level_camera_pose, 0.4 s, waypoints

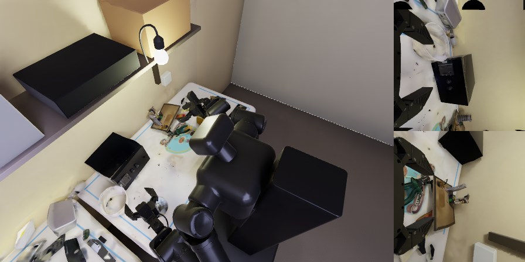R -126 976 876, -78 59 20, 26 3 96, 108. L -321 994 340, -68 35 65, 70 1 72, 108. Camera 1123, 0 80 60, 100 0 0
R468744469422559520526503596108 L420749335432535565570501572108

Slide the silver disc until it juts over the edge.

L428755335464562570592509539108
